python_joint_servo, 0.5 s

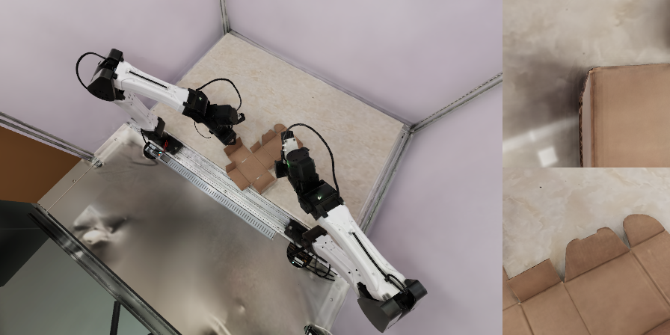R joints 63 59 47 -26 12 9, 180 -126 208, 53 59 -61, 74 -67 0, 0. L joints -62 88 56 -38 -1 -49, 160 105 84, 17 -30 -94, -24 -94 25, 40. Camera -81 -171 819, 24 17 -96, 57 -82 0
right.servo_j([1.098, 1.028, 0.812, -0.451, 0.208, 0.153])
right.gripper.move(0.000)
left.servo_j([-1.081, 1.534, 0.986, -0.671, -0.018, -0.860])
left.gripper.move(0.040)

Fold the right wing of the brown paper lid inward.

left.servo_j([-1.095, 1.588, 0.913, -0.538, -0.027, -0.881])
left.gripper.move(0.033)
